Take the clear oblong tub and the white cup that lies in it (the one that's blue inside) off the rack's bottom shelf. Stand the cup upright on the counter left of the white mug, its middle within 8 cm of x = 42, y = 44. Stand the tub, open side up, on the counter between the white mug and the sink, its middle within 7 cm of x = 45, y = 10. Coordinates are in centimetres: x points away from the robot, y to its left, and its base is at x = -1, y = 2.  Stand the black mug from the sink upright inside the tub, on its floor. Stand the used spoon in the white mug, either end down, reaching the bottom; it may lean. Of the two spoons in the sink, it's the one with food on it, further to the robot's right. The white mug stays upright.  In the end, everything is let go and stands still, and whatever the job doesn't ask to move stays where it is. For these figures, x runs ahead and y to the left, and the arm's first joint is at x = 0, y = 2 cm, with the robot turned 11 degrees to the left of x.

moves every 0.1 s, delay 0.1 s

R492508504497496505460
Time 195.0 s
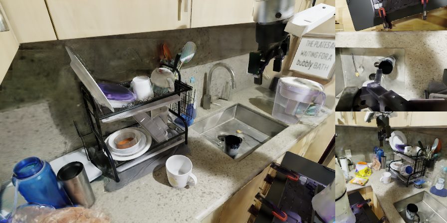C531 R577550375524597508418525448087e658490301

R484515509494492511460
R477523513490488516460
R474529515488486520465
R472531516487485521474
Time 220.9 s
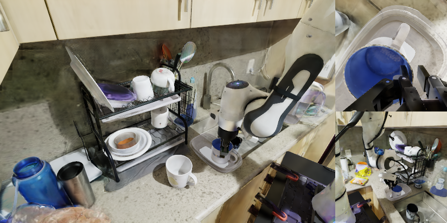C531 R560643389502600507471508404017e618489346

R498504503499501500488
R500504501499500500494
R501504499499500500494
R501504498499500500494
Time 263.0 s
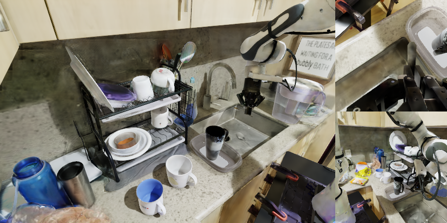C531 R595610424485588454401484503010e632489355

R460453471495514505490
R458454470494514505490
R457455470494514505490
R456460471494514505490
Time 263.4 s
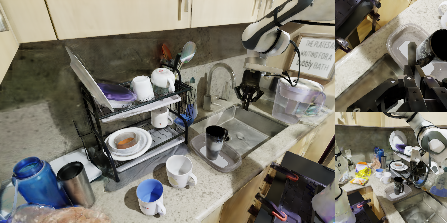C531 R586598416477584451403483517010e633487346

R455463472494513505490
R463471477496511505490
R461475477496511505490
R459477476495512505490
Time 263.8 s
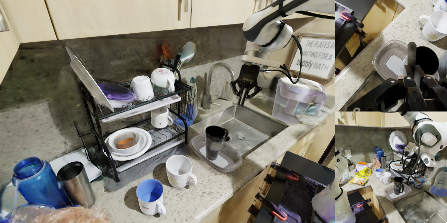C531 R575589407469581450406483530010e633485339

R462479480495510505490
R459481479495511505490
R456482478495512505490
R460485481496511505490
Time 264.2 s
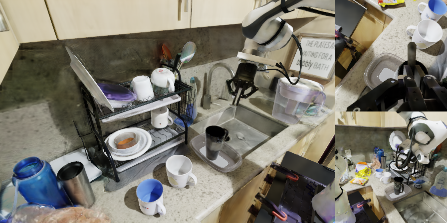C531 R565586400463577448410484540010e633485335

R457488481496511505490
R454491481496513505490
R458492485497512505490
R456495484497512505490
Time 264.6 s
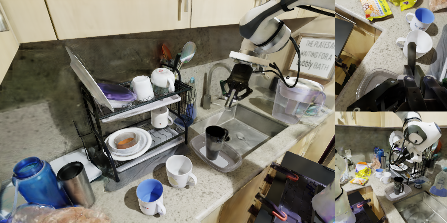C531 R555585394457574448414485550010e633484332

R454497483497512505490
R459497486497511505490
R457499485497511505490
R454499485496512505490
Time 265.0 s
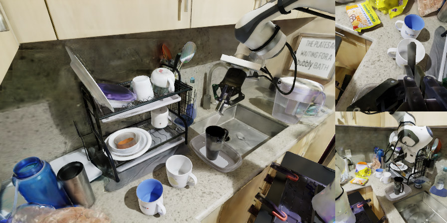C531 R547586389452571449419486557010e633484331

R459498488497511505490
R456500486496512505490
R453501485495512505490
R458500488496511504490
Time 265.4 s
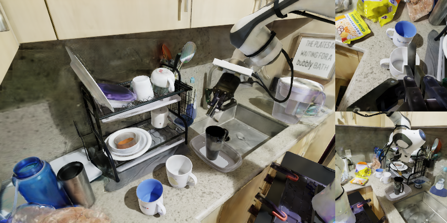C531 R535588383445567451426487566010e631484330

R455502487495511504490
R452502486495512504490
R457501489495511504490
R455503487495511504490
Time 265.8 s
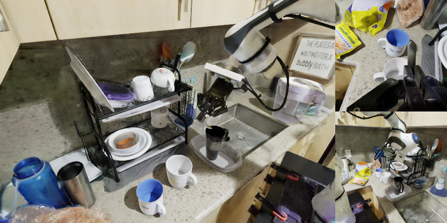C531 R527590378440565453431489572010e630485330

R452503486494512504490
R457502489495511504490
R455503487495511504490
R452503486494512504490
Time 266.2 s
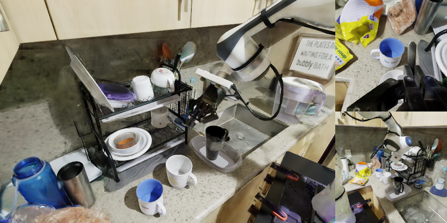C531 R517593373435562456438491578010e627485332

R456502489495511504490
R453502487494511504490
R449502487494512504490
R453500491494511504490
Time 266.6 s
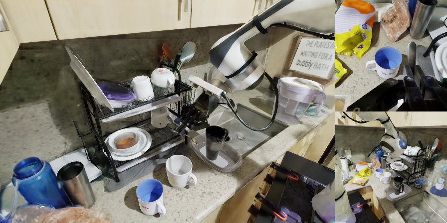C531 R508596368430559459446494584010e624486334

R451504489494511504490
R449508489493512504490
R454507492495510504490
R462520495496508504490
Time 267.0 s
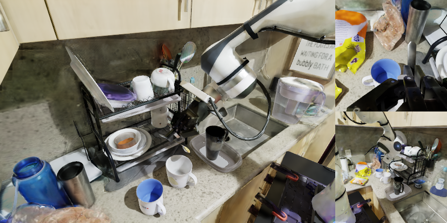C531 R497598362425556464456499590010e619487338

R469530499497506504490
R475529503498505504490
R481536506499504503490
R485538508500503503490
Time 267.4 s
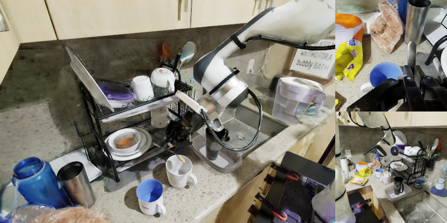C531 R493606360424554465459501591010e614490343

R487533509501503503490
R488531510501502503490
R488527511501502503490
R488524511501502503490
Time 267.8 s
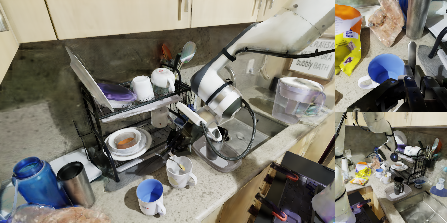C531 R494617360423554464459502591010e609493350

R489520511501503503490
R490517511501503503490
R490513510501503503490
R490510510502502503490
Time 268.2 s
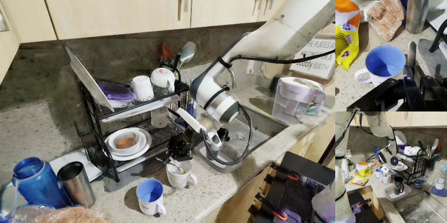C531 R495623361423554465459502591010e606496354

R489506510502502503490
R489505510501502503490
R490506510501503503490
R491507510501503503490
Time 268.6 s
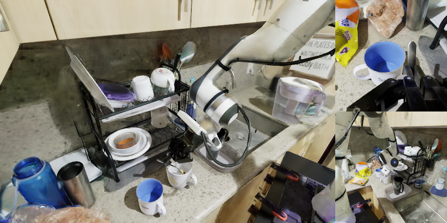C531 R496625362423554465459502591010e605497355

R491507509501502503490
R490505509501502503490
R489502508501502503490
R488500508501502503490
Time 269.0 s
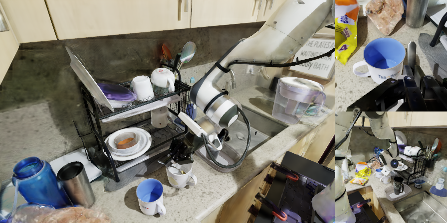C531 R496628362424554465459502591010e605498356

R488499508501502503490
R488499508501502503490
R489499507501502503490
R492501503
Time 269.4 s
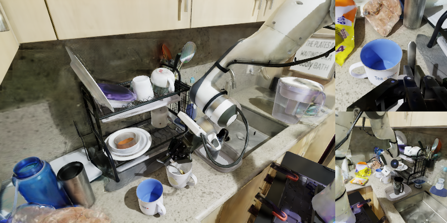C531 R494627364422553467461500592010e604498357

R495501500
R498501498
hold
R501498499
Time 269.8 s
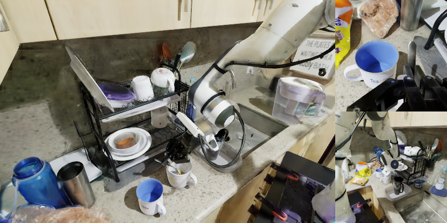C531 R493628364421552467461499592010e603499358

R501498500
R502498500
R502498500
R502498500
R502498500
R502498500
R502498500
R502498500
R502498500
R502499499
R502499499
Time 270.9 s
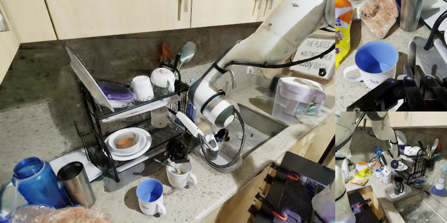C531 R493627364421552467461499592010e603499358

R502500499
R502500499
R502500499
hold
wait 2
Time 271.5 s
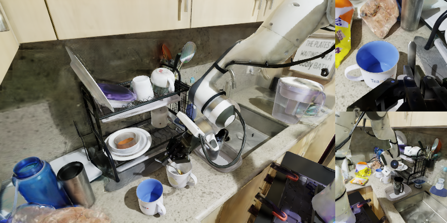C531 R493627364421552467461499592010e603499357

hold
hold
R499500500499500500531
R499500500499500500531
R500500500499500499531
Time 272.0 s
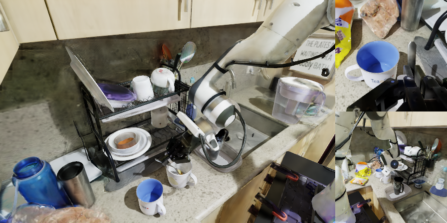C531 R493627364421552467461499592019e603499357

R500501501499500499522
R500501501500500499513
hold
hold
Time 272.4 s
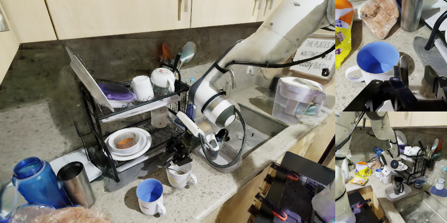C531 R493627364421552467461500592042e603499357

hold
hold
hold
hold
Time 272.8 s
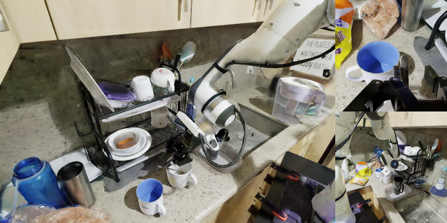C531 R493627364421552467461500592042e603499357

hold
hold
R506490503
R512479506
R519467508
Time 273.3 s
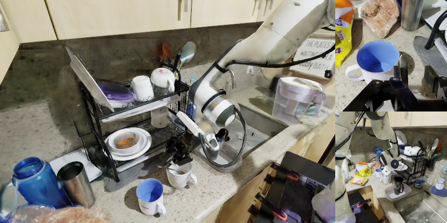C531 R494627364422552467461500592042e604498356

R525459508
R528457505
R529457502
R523470497
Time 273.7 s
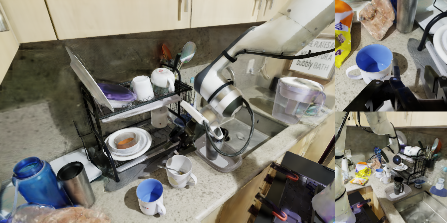C531 R499615369422554468462499592042e611493350

R517482494
R511492492
R507497492
R504499494498499502500
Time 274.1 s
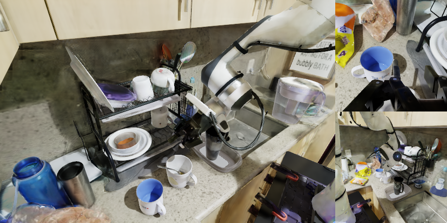C531 R502611369422554468462499592042e616489345

R503499496
R501498499
R500498501
R499498501
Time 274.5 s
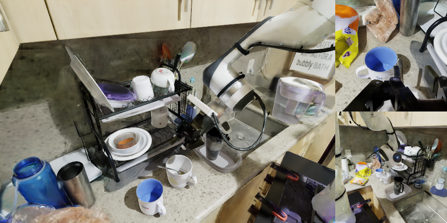C531 R503611368422553467461501592042e616489345

hold
hold
hold
hold
hold
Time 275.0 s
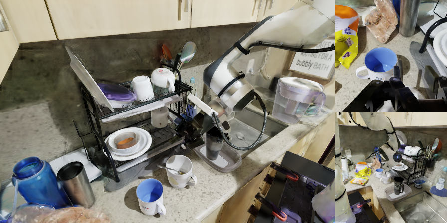C531 R503611368421552467461500592042e616489344

hold
hold
hold
hold
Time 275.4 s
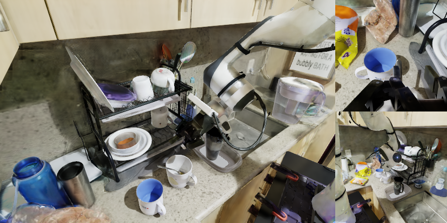C531 R503611368421552467461499592042e616489344

hold
hold
hold
hold
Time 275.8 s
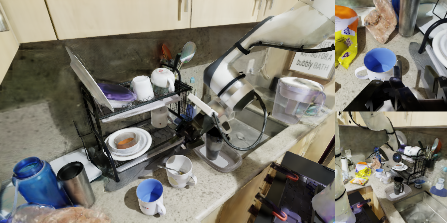C531 R503611368421552467461499592042e616489344

hold
hold
hold
hold
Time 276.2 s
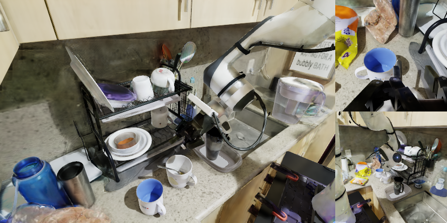C531 R503611368421552467461499592042e616489344

done
